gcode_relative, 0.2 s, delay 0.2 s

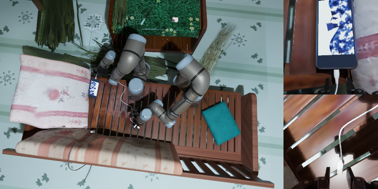R -282 195 72, -14 20 -97, 80 -56 -23, 30. L 102 601 50, -32 49 -81, 1 86 51, 30. Camera -464 137 1750, 25 3 -97, 12 -99 0

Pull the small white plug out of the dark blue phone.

T1 G91 G1 X0.0 Y0.0 Z0.0 A0.0 B0.0 C0.0 S30.2
T2 G91 G1 X-0.6 Y1.8 Z-2.7 A0.0 B0.0 C0.0 S29.7
